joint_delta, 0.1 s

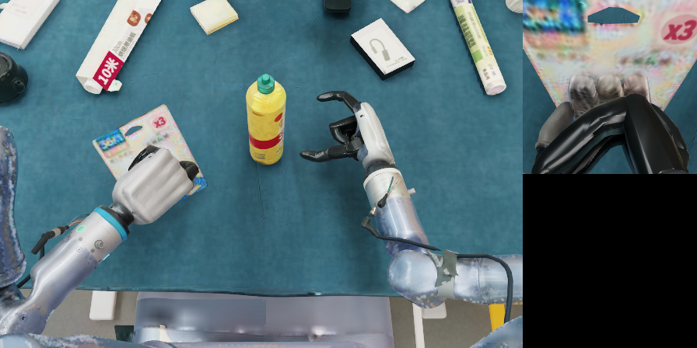R joints 30 -104 17 -91 -53 67 16, 415 -74 125, 24 97 -1, 97 -24 1, 97, tips -29 75 128, -37 159 129, -35 80 77, -48 80 63, -63 76 56. L joints -62 -104 42 -102 54 113 71, 324 174 104, 40 18 -90, 53 -84 7, 72, tips 17 86 121, 32 147 133, 34 76 83, 44 79 65, 61 78 58. Camera 0 -19 849, 41 3 -91, 5 -100 -1

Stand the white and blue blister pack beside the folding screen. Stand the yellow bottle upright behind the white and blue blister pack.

R466552493459490505517506t500501500i500499500 L490482521527525500515478t500500500
